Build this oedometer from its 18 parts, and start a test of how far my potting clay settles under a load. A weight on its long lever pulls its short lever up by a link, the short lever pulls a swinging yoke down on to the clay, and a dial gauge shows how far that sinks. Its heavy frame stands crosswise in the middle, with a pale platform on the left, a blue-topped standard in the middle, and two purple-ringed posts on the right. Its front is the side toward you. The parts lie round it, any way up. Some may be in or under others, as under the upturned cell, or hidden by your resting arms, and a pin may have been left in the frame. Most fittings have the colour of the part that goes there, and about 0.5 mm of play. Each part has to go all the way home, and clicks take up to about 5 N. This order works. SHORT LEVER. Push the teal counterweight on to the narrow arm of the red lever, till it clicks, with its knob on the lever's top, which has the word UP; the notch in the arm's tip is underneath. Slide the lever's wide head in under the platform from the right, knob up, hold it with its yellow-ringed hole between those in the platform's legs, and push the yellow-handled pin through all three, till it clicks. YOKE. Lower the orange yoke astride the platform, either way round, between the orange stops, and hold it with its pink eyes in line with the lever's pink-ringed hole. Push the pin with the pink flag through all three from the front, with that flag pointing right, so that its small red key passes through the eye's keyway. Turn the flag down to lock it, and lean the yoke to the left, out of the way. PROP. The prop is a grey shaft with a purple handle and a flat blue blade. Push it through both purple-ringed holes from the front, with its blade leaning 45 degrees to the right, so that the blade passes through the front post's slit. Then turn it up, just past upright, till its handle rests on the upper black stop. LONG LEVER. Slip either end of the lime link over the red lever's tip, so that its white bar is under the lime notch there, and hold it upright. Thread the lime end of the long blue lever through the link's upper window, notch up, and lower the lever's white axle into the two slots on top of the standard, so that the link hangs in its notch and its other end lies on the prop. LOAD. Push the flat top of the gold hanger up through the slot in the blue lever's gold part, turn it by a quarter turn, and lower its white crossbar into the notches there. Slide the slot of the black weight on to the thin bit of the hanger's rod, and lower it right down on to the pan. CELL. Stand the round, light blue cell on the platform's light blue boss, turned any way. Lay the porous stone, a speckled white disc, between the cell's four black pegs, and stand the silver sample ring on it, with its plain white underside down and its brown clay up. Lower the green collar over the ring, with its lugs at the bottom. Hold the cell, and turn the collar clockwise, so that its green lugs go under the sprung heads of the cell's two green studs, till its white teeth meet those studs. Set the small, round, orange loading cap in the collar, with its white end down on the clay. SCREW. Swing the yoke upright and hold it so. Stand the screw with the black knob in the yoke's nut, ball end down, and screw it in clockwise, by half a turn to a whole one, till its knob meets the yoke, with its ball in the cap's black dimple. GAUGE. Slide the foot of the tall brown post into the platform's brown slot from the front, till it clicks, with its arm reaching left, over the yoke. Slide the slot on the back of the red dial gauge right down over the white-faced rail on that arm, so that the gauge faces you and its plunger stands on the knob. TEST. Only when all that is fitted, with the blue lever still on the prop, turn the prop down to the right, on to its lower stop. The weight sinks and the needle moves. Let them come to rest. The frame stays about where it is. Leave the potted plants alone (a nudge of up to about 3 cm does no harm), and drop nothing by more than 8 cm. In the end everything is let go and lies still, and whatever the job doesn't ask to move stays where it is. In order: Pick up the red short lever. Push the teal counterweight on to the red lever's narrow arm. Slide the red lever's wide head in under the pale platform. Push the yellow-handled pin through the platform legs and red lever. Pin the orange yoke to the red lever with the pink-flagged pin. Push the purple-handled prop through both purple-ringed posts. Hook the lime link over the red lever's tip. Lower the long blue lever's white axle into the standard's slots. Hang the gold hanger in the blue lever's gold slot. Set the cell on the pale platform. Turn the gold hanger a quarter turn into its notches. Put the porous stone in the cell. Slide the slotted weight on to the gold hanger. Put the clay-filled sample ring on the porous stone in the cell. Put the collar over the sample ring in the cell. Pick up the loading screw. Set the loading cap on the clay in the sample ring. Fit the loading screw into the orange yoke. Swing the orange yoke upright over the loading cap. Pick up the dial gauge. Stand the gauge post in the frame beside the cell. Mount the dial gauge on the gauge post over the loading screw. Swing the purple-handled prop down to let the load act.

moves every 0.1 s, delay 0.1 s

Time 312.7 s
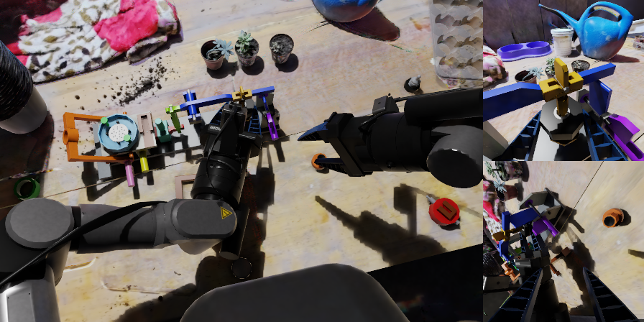C572 R529677310441577524559561447055e617598254 L499693342520525595598501479052e429639263

L501507499
L501506499
L502506498e498509496
L502505498e498508496
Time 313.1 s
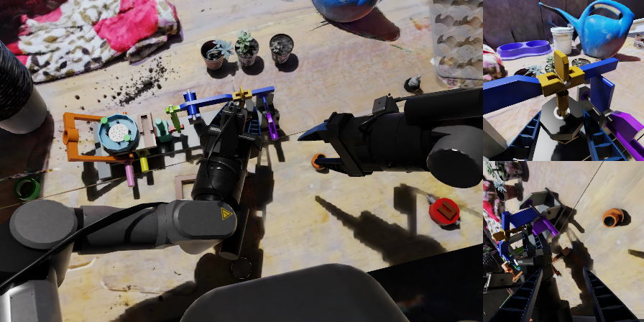C572 R529677310441577524559561447055e617598254 L499695342521525595598501478052e430640262

L501505498
L500500500500500500490
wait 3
L500499500
L500497500
L500497500
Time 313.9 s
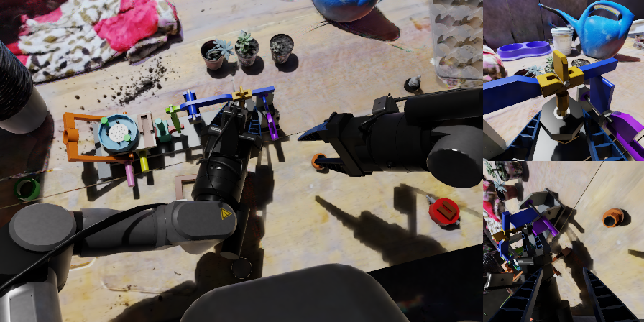C572 R529677310441577524559561447055e617598254 L499695342521524595598501478052e429641262

L500498500
L500499500
hold
L501500500
L501502499499500500490
L501503498
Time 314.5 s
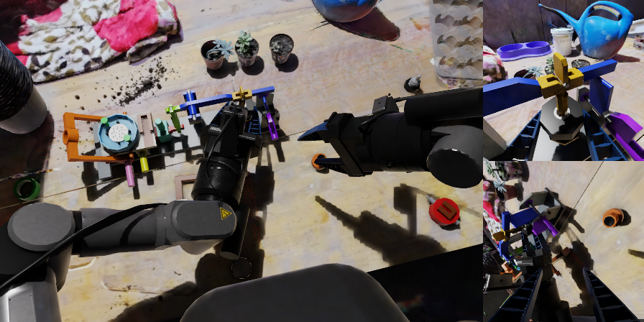C572 R529677310441577524559561447055e617598254 L499694342520525595598501479052e429641262

L501503498498501499490
L502504498
L500505498
L500505498
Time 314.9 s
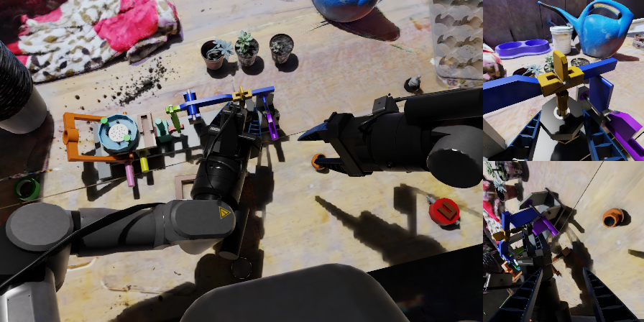C572 R529677310441577524559561447055e617598254 L499695342521526594598500478052e429641262

L501504498
L501504498
L501504498
L501504498
L500500500
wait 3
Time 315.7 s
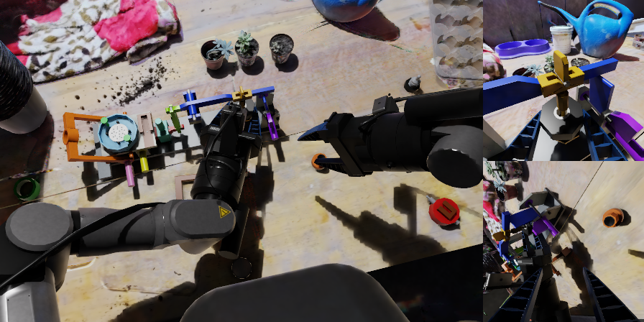C572 R529677310441577524559561447055e617598254 L499695342521526594598500478052e429641262

hold
hold
hold
L500498500
L500495500
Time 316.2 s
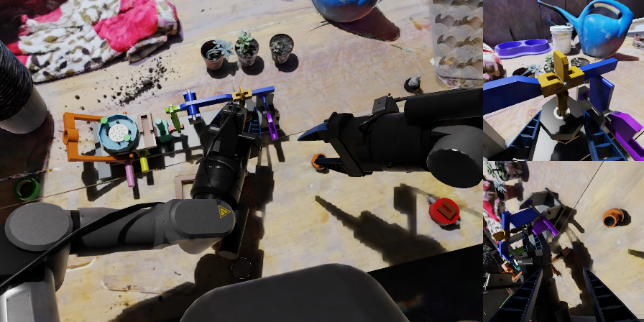C572 R529677310441577524559561447055e617598254 L499695342521526594598500478052e429640262

L500495500
L500496501
L500496502
L500496502
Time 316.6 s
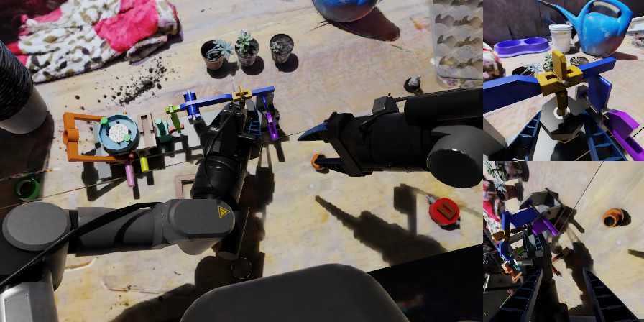C572 R529677310441577524559561447055e617598254 L499695341522527594597500477052e428640262

L500496502
L500496502
L500496502
L500497502
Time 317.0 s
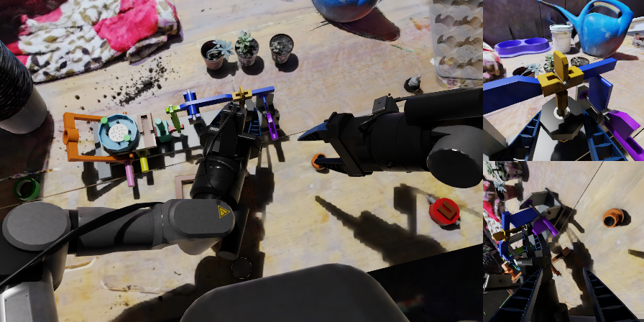C572 R529677310441577524559561447055e617598254 L499695341521527594598500478052e428640262

L500498501
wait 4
L500501499
L500503498501499501490
L500505498
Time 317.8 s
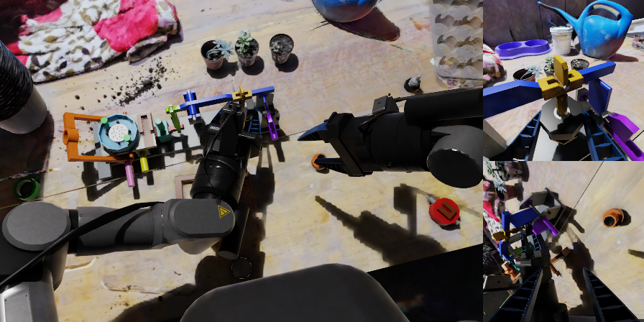C572 R529677310441577524559561447055e617598254 L499694342521526594598500478052e428640262

L501508497
L500507498
L501507498
L501506498
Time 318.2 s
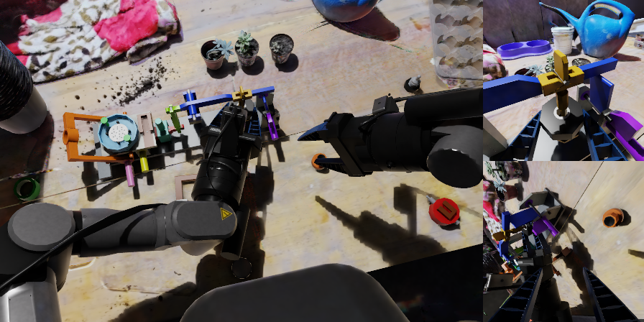C572 R529677310441577524559561447055e617598254 L499695342520525595598501479052e429641262

L501505498
L501505497
L501505497
L501505497
L500505497
L500505497
L500500500500500500490
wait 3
L500498500
L500495500
L500496500
